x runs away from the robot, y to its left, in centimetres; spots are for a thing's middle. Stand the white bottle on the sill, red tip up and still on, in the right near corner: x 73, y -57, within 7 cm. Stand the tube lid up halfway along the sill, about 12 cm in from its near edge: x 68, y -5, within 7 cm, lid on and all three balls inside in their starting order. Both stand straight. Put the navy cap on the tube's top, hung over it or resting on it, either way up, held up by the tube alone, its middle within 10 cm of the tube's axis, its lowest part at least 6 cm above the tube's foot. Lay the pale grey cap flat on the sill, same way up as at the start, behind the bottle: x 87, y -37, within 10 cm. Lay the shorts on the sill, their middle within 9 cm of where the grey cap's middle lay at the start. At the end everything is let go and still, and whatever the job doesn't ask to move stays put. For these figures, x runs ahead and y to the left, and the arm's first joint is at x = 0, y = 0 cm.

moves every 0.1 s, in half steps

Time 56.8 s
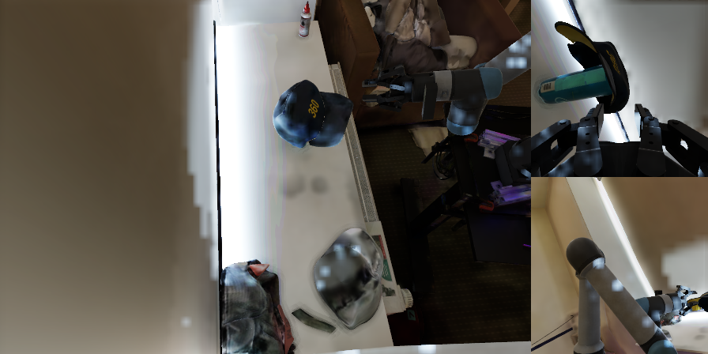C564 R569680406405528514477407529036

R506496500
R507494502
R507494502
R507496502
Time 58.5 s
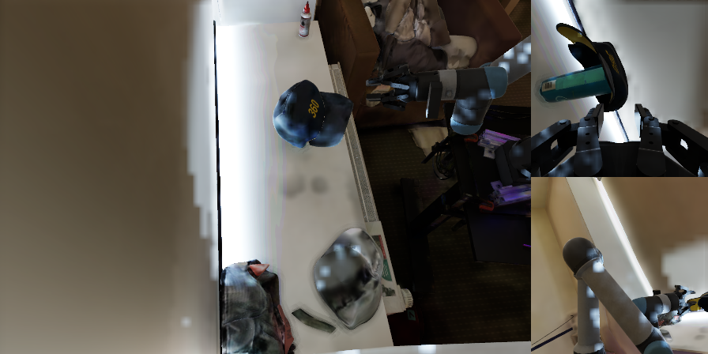C564 R571679405405528514477407529036

R485528462506480495500
R474556424516462491500
R469580388522444491500
R475594364526432493500
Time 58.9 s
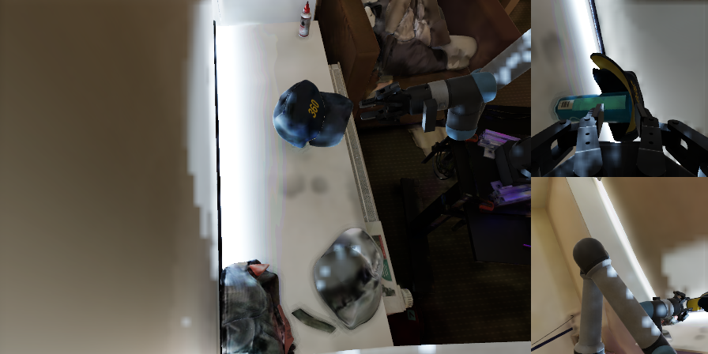C564 R567689391405531493468406512036

R487596351523426498500
R501588351522426504500
R510576365516434509500
R516558392512448511500
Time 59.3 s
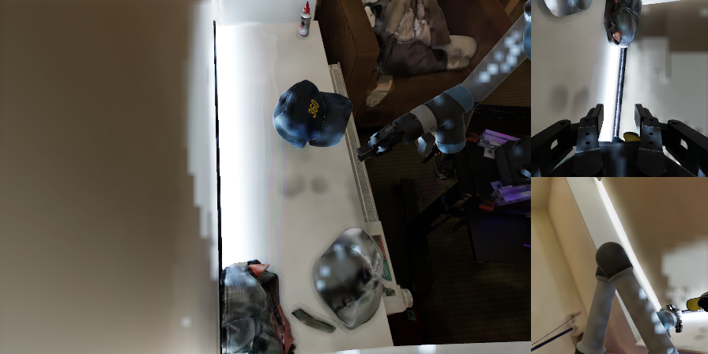C564 R567704366415532457471405486036

R512538430507468507500
R507518469503484503500
R500508492
R500504497
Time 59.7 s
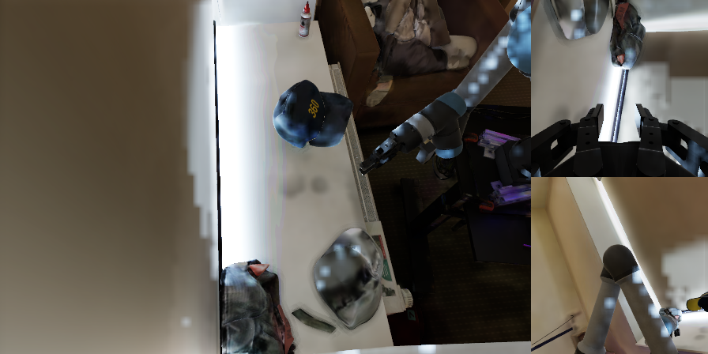C564 R569707360420531449475405481036

R499504499
R499504499
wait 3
R502516485503496497500
R507552448506482492500
R519594402509462486500
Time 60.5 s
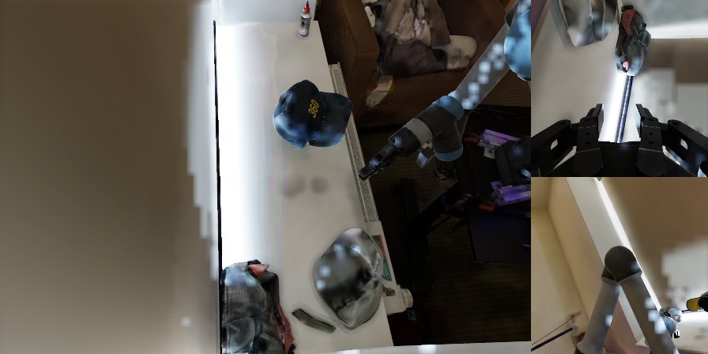C564 R569713354424535445474406477036

R531620373509450484500
R541614375506450486500
R535582410503466492500
R519538456502482496500
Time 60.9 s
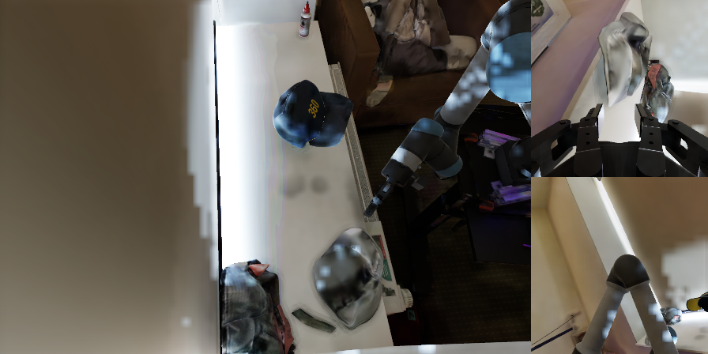C564 R575731335444542429474409467036

R505510488
hold
hold
hold
R499510493
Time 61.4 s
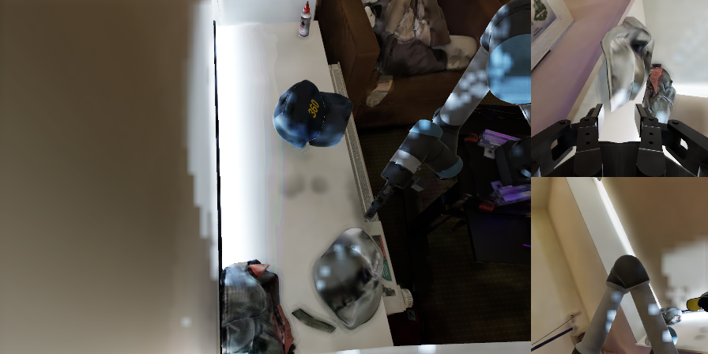C564 R576731334446543428474410466036

R496520487500502500500
R496520487
R495520486
R494520484500502500500
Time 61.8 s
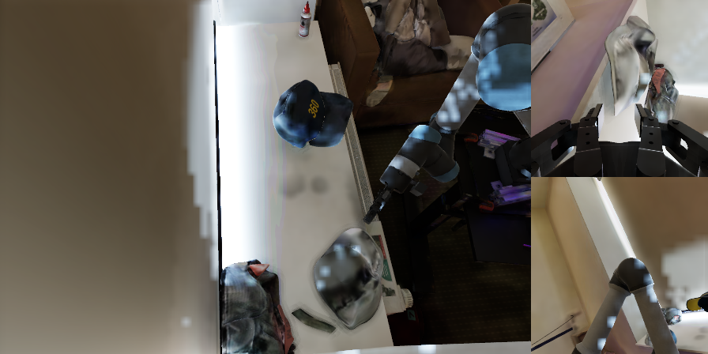C564 R575735331445543428474410466036

R494518487
R489512485
R487508482503500497500
R483508478
